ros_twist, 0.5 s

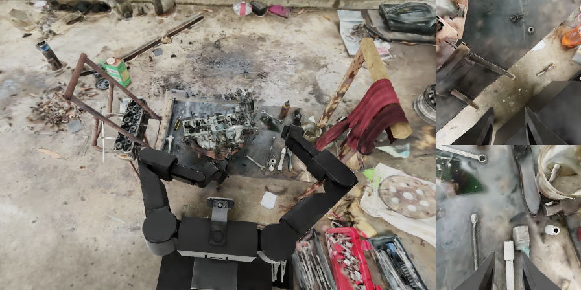R 584 -341 146, 46 -14 -88, -28 -96 0, 26. L 353 2 93, 36 -33 -88, -66 -75 2, 32. Camera -180 -4 1205, 54 4 -84, 9 -100 1

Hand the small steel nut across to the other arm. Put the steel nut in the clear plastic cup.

right_twist: {linear: {x: -0.073, y: 0.091, z: -0.020}, angular: {x: 0.00, y: 0.03, z: 0.23}}
right_gripper: {position: 0.027}
left_twist: {linear: {x: -0.001, y: 0.114, z: 0.007}, angular: {x: 0.04, y: 0.04, z: 0.12}}
left_gripper: {position: 0.034}
